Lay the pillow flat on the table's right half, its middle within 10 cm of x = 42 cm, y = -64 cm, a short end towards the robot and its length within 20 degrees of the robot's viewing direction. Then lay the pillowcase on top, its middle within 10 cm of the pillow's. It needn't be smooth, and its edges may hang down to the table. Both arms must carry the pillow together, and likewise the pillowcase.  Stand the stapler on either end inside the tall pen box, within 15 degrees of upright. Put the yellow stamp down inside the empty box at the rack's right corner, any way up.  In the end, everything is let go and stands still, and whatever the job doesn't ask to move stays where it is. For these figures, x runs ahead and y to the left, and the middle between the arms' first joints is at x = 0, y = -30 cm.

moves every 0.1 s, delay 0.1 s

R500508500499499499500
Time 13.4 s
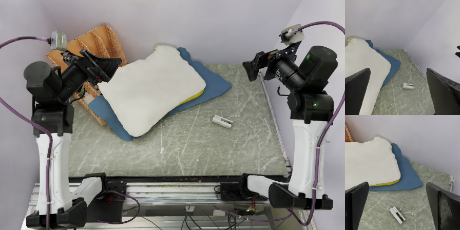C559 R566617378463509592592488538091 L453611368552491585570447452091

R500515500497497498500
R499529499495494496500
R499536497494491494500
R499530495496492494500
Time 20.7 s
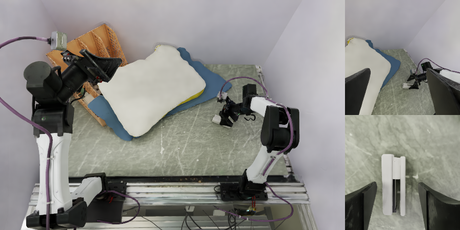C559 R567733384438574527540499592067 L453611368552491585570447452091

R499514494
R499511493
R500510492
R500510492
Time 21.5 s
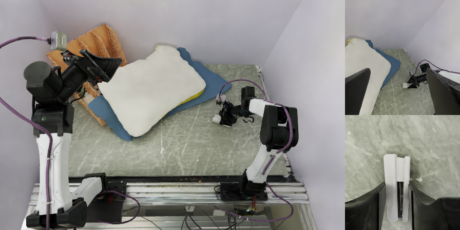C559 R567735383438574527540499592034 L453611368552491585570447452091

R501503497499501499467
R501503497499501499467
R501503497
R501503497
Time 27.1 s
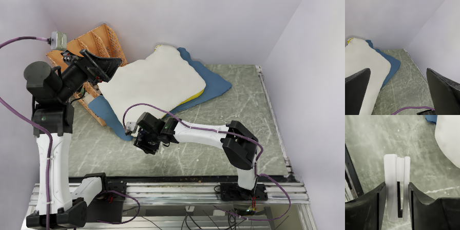C559 R471721335442581509518502598034 L453611368552492585570447452091

R449477504505500509490
R451480501504500508490
R453481500504500507490
R445482500504500508490
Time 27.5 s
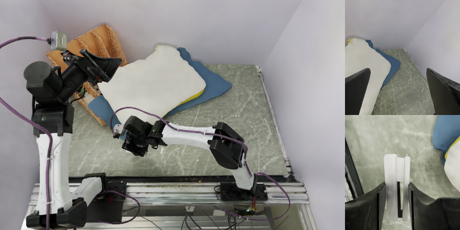C559 R459723333440580508516502599034 L453611368552492585570447452091

R454481500504500508490
R457486498503500507490
R458490499503500506490
R456489502504501507490
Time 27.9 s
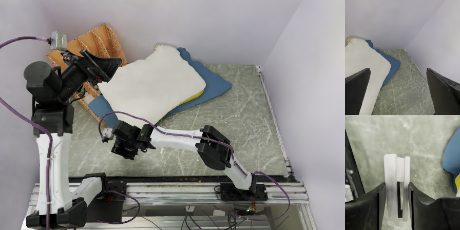C559 R448726330440580507514502599034 L453611368552492585570447452091

R459496500504500508490
R467499499503500507490
R470497501503501507490
R470488506504501509490
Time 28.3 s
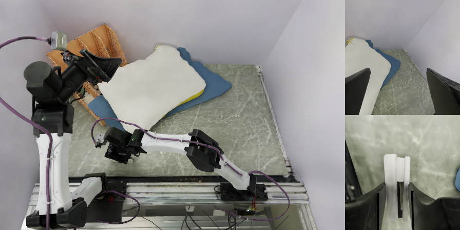C559 R442735327442581505512502599034 L453611368552492585570447452091

R471484507504502511490
R475487507504501510490
R476490506504501509490
R478491506504501508490
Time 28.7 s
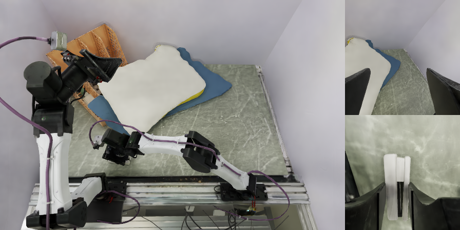C559 R439735328439579506512501599034 L453611368552492585570447452091

R481493505503501507490
R484496505503501506490
R486498505502501505490
R486501505502501505490
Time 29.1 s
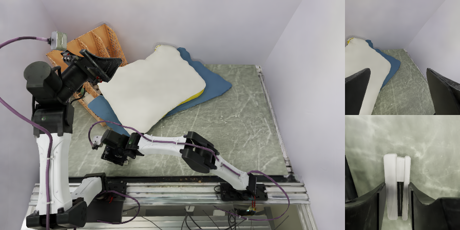C559 R437736328438578507513501599034 L453611368552492585570447452091

R487502505502501505490
R488502505502501504490
R490502504502501503490
R492502504502501502490
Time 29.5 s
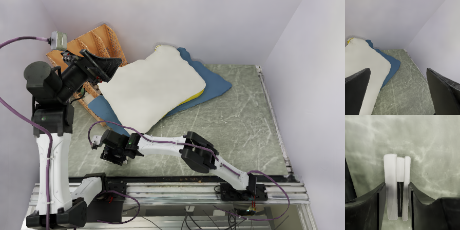C559 R436736328436577508513501599034 L453611368552492585570447452091

R492502504
R492502504502501502537
R493502503501501502537
R495502503501500501535
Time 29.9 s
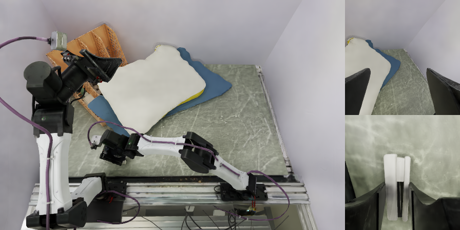C559 R435737328435576508513500599066 L453611368552492585570447452091

R497497503501501501505
R498496504
R499496503
R499496503
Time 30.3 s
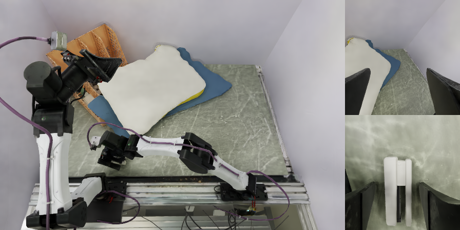C559 R434737328435576509513499599070 L453611368552492585570447452091

R500496502
R500496502
R500497501
R500497501
R500497500
R500497500
R500497500
R500497500
R500497500
R500497500
R500497500
R500497500
R500497499
R500487500
R500477500
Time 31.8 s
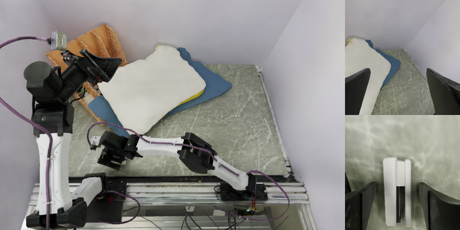C559 R434737328435576509513499599070 L453611368552492585570447452091

R501462501
R500449502
R499444503501499503500
R507440507504498504506 L501503499500500502500
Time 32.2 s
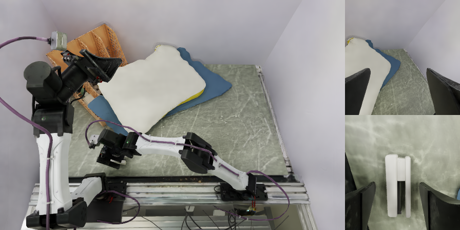C559 R435732328438578509513500599070 L453611368552492585570447452091

R514437512507496504506 L501506499500499504500
R521435517510495504500 L502509498500499506500
R519445517510495503500 L501509498500499506500
R524456519511495501507 L502513497501498508500
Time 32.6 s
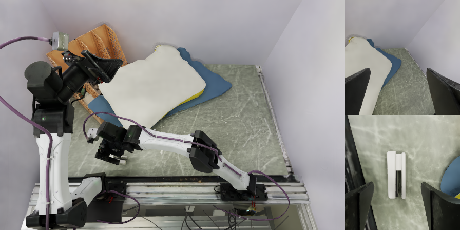C559 R438716331435575511512495599076 L454613368553493585571449452091

R529466520512494499507 L502517497501497511500
R534468521513493498505 L503521496501496513500
R529469520512493499500 L501518497501496512500
R527461522513493501507 L499520498501495514500
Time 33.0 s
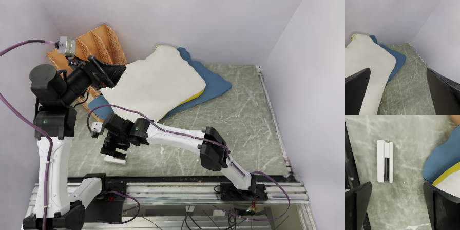C559 R446709336437576515508487599082 L456617366553497585575456451091

R527460522514493502507 L499523498501495515500
R533461522515492500505 L500527498500495517500
R529467519513493500500 L500524498500495515500
R529467521514493501500 L498523498501495516500
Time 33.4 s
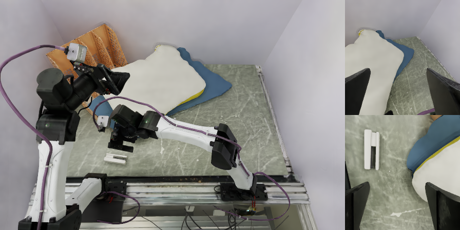C559 R453700341435574519503477597089 L458623365552504586581466452091

R531469522514492501500 L498524498501494517500
R535470524516492500500 L499527498501494518500
R528471522514492501500 L498522498501495515500
R528470523516492502500 L496522499501494516500
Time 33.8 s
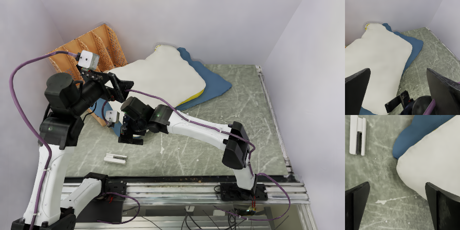C559 R463694347436573524498468595089 L460629363550511586586478453091

R529472523516491501500 L496522499501494516500
R534474525517491500500 L497525498501494518500
R527475523516492502500 L498521498501495515500
R516479515512493503500 L494514501502494511500
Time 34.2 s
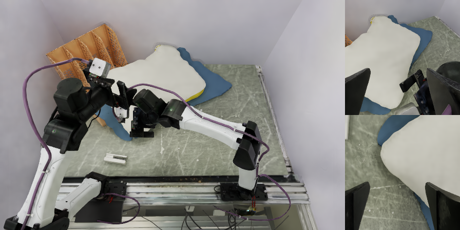C559 R473689354436571528493458590089 L462635362546517587589491455091

R504485507509494503500 L492506503502495507500
R498491503506495503500 L493502503502496504500
R497494502505496503500 L495499502502497502500
R497494501504496503500 L496499501
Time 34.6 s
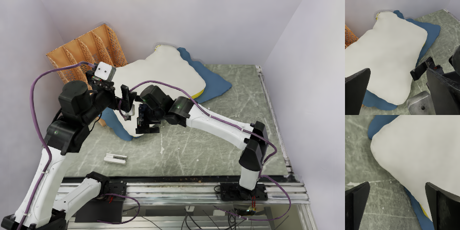C559 R475686356435570530491454588089 L460637362543519589590495458091

R498494501504497503500 L497500501
R498494500503497503500 L498499500
R498492500502498503500
R498493500 L500498500
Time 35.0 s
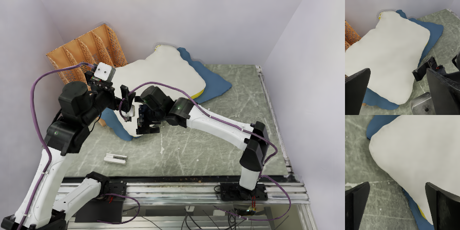C559 R474686356433568531490451587089 L459637362541519589591497459091

R499496500 L501498500
L501498500
L501498500
hold
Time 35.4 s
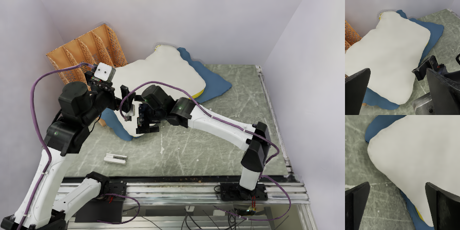C559 R474685356432566530490450586089 L459637362541519589591497459091

R501502500
R501502500
R501502500
R501502500
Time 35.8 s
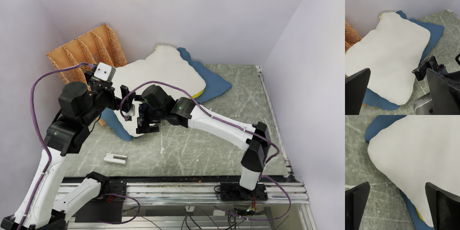C559 R474685356432566530490450586089 L460637362541518589591497459091

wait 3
R508504505503499499500
R516506510505498499500
R527510517510496499500
R531506524514494500500
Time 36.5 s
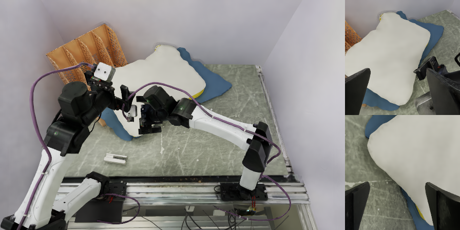C559 R479689358434569531488450586089 L460637362541518590591497459091

R524499522515493502500
R521496524516492503500 L501504499499500503500
R520497524517491503500 L502507499499500505500
R525502526518490502500 L502511498499499507500
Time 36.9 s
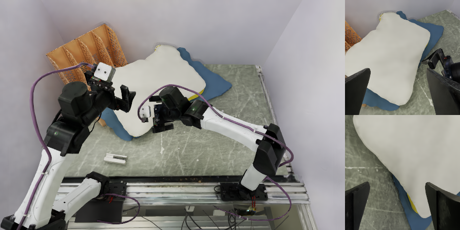C559 R490692365433565536484441579089 L460637362541518589591498458091

R517500520515492502500 L500511499499498507500
R516498521516491503500 L499518498499497510500
R516497521517490503500 L498522498499496513500
R524502524518489502500 L499527496499496516500
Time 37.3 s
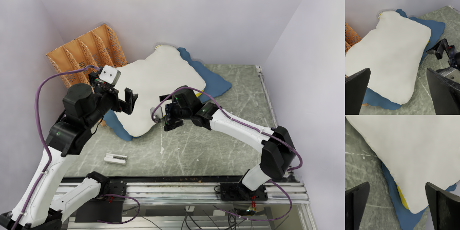C559 R499696371431561539480432571089 L462640361541520589591504458091

R518499521515491502500 L497521498499495514500
R517498521516491502500 L495522498499494515500
R516498520517489502500 L494524498500493517500
R523502522518489501500 L496530497499493520500
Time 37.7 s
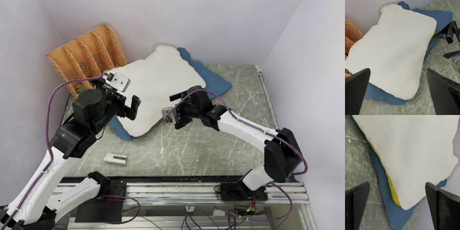C559 R509699378429557542476425561089 L464645359537524590590515459091

R518499519515491501500 L495525498499494516500
R517498520516490501500 L493523499500493517500
R516498519518489501500 L492525499500492518500
R523503522519488501500 L495530498500492520500
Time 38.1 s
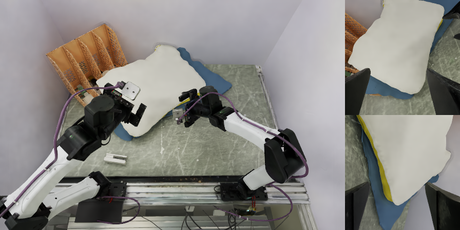C559 R518701385427552545473418550089 L466652358531529591588528461091

R519502518515491501500 L496523498500494516500
R517502518516490501500 L493523500500493517500
R515505518516488500500 L493523500501492518500
R520513520516488499500 L496527498501493520500
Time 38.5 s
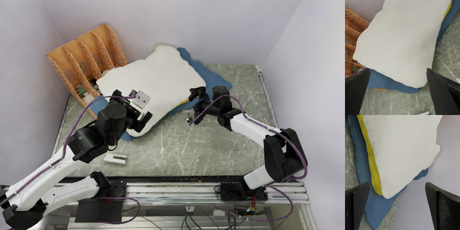C559 R527702392425544549471411536089 L467658356525532591584541463091

R522523523514489498500 L499534496500493525500
R515527520514489499500 L498536496501491527500
R501532514511490499500 L498538495502490529500
R492535510508492500500 L496540494503490531500
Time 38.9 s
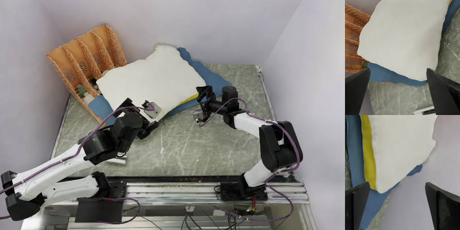C559 R536709400423541550468409525089 L471669354516538591572559464091

R486533507505494500500 L494539494503490531500
R485530506504495501500 L493536494504489531500
R487521503503496501500 L493535494504489531500
R488513499502496501500 L493537493504489531500
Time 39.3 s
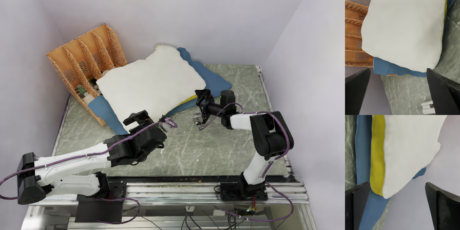C559 R535718403422539549467408521089 L475682351501539592553578466091

R490507497501496501500 L492537492505490531500
R491506496500497500500 L491535491505490531500
R491509495499497500500 L491533492506491531500
R491510495499497500500 L491531493506491531500
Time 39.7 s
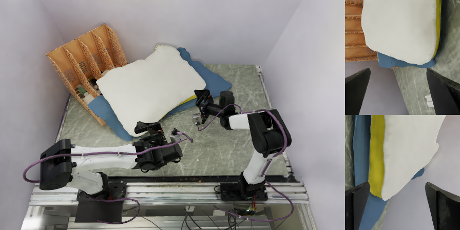C559 R535717403422537550468407519089 L477697349485537592529590468091

R493510496499497500500 L492523497507492525500
R496509497 L495516500508494519500
R499505498 L496510504508496510500
L497506507508498506500
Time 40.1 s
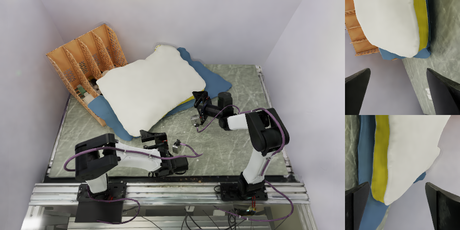C559 R533720402421538547467407519089 L476710347472532590510595469091

L498505508507499503500
L497504508507500503500
L493505508505500506500
L492504508505499507500
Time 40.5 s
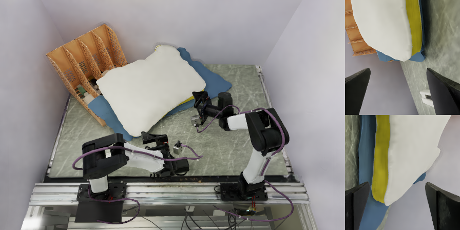C559 R533720402420538547467407519089 L477713348474531591513595471091

L492502508505499507500
L492502507504499508500
L491501507504499508500
L491501507504499508500
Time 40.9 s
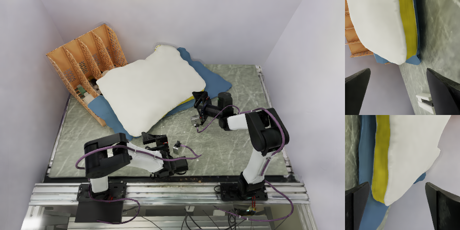C559 R533720402420538547467407519089 L477717349474531591514595472091

L491500506504499508500
L491497505504499508500
L491495504504499508500
L490493504504499508500
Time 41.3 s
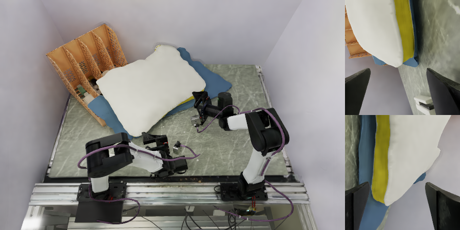C559 R533720402420538547467407519089 L477718350475531592514595472091

L489493503504498509500
L489493503504498509500
L490493502503498508500
L493494501502499506500
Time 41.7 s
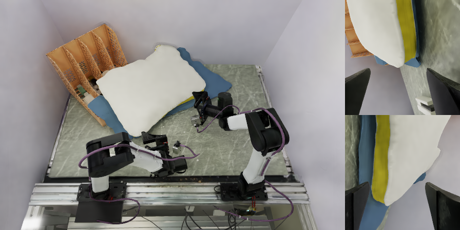C559 R533720402420538547467407519089 L476718351472527592510596474091

L497495500501500503500
L499497500
hold
hold
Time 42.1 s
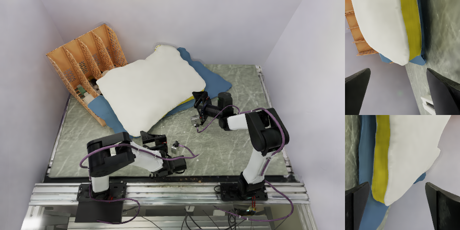C559 R533720402420538547467407519089 L475717351471525592507597476091

hold
R494502504
R489505508499501499500
R483507512
R481509518
R481506523501503499500
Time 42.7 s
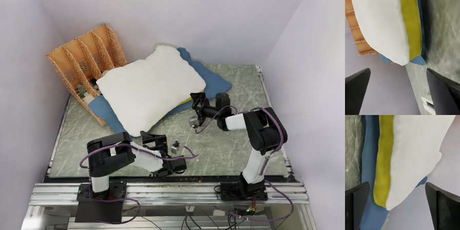C559 R529723402420540544465408520089 L475717351471525592506597476091

R483503525501504500500
R484502524501505500500
R486502523501505501500
R490504520501505501500
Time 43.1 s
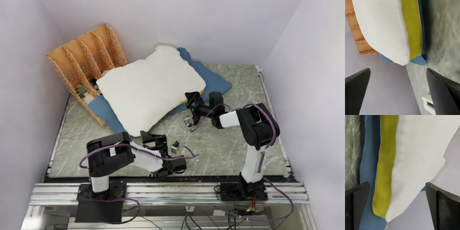C559 R524726405421541544464409520089 L475716351471525592507597476091

R494506517501504502500
R496507515501504502500
R496506515502503502500
R496501514502503502500
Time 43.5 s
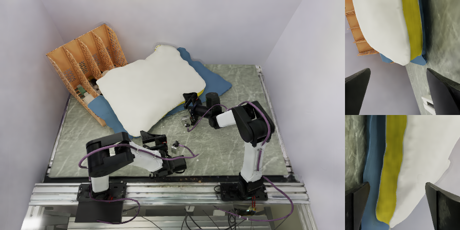C559 R523731406421542545464409522089 L475716351471525592507597476091

R496496514503503502500
R492494515502503502500
R488494518502503502500
R485495520502503503500
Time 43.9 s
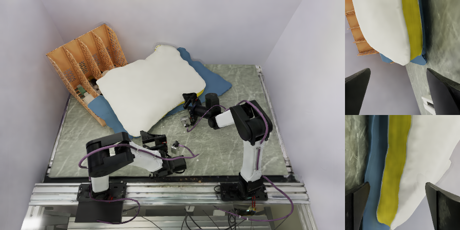C559 R521731408421541545464409520089 L475716351471525592507597476091

R484495520502503503500
R485496519502504505500
R486495519503504506500
R490489517506504510500
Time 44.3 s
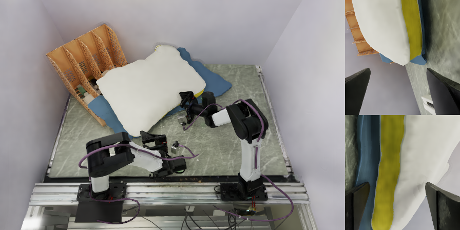C559 R518731410420540546465408519089 L475716351471526592507597475091

R494484514508503513500
R499479510508503515500
R502475506509503515500
R505468503511502517500
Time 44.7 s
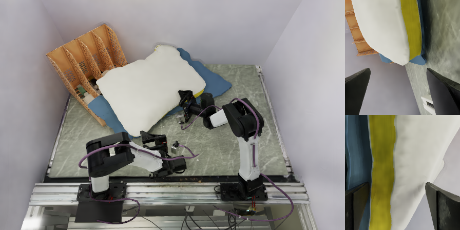C559 R516730412418530549474405516089 L475717351471526592507597475091

R505463502512501518500
R504461503513500518500
R504460503513500517500
R502463505512500513500
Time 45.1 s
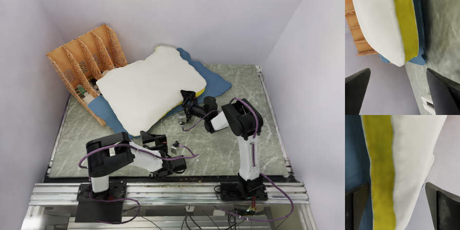C559 R517726411416519551485402512089 L475717351471526592507597475091

R501466505511500510500
R500469506511500508500
R499471506511500507500
R499472507511500506500
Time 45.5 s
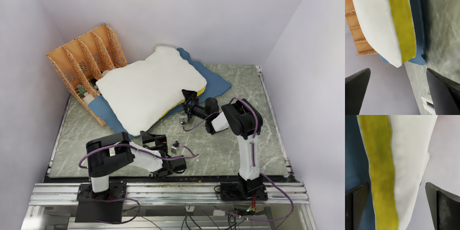C559 R517725411416515551489401511089 L475717351471526592507597475091

R499473507510500506500
R499474507510500505500
R499475506509500505500
R500477506509500504500
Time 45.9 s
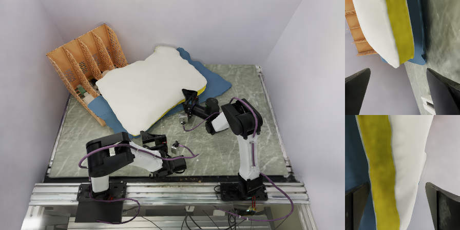C559 R516723411415512551491401509089 L475717351471526592507597475091

R500480506508501503500
R500484506506501502500
R500488506505502501500
R501492506503502500500
